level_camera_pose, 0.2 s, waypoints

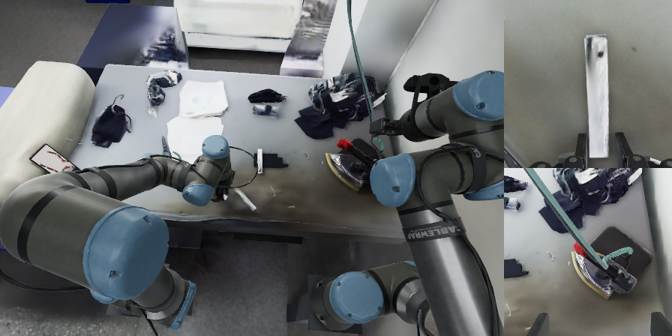R 374 584 435, 5 90 44, 99 -1 -10, 88. L -83 965 433, 0 100 0, 49 0 87, 27. Camera 982, 2 87 49, 100 -2 0
R594646359505590544599499490088 L479741358500600500549500587027

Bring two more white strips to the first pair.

L479742358500600499549501587028
